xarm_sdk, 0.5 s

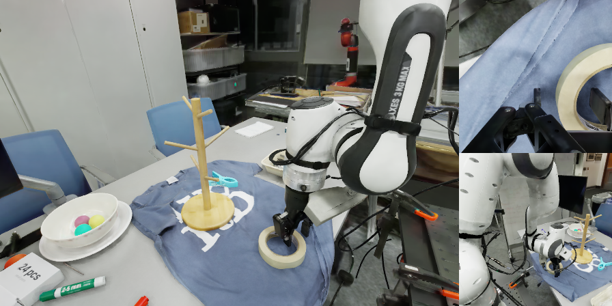R 418 59 19, 0 0 -100, 53 85 0, 56. Camera 344 491 470, 46 -77 -45, -87 -50 -4
arm.set_servo_cartesian([417.9, 59.3, 19.2, -179.8, 0.1, 148.3])
arm.set_gripper_position(542)

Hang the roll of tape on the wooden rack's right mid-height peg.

arm.set_servo_cartesian([419.4, 58.7, 20.8, -179.9, 0.3, 148.2])
arm.set_gripper_position(156)
